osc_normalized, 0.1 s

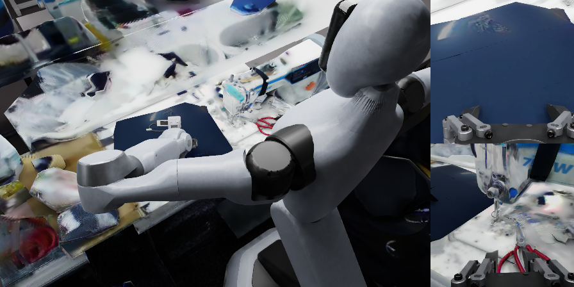R 334 -164 74, 77 41 -49, 47 -88 1, 33. L 493 174 9, 53 -32 -78, -52 -86 0, 90. Camera -267 528 1046, 52 -35 -78, -56 -83 0

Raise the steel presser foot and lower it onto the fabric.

[0.093, 0.099, -0.024, 0.029, -0.053, -0.084, 0.29, 0.000, 0.000, 0.000, -0.005, -0.001, 0.016, -1.00]
